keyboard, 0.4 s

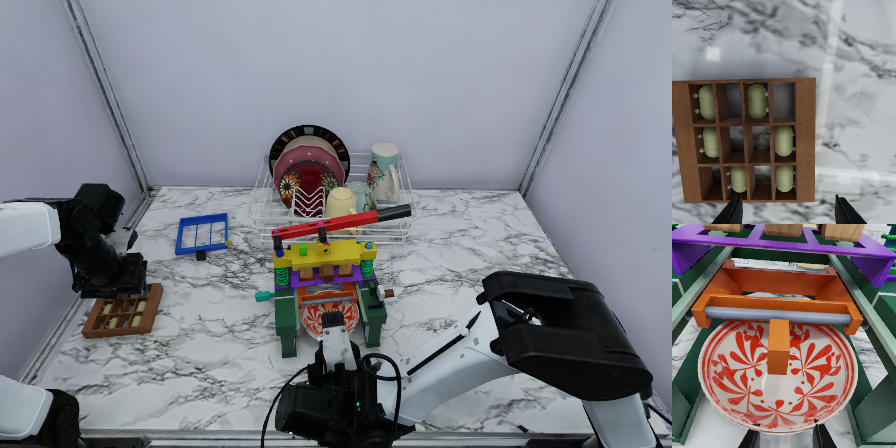R 7 596 370, -11 31 94, 99 -7 14, 29. L -394 562 458, -3 97 26, 99 0 12, 54. Camera 652, 1 64 77, 100 -2 0

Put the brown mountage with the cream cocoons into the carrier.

R> a1 w11
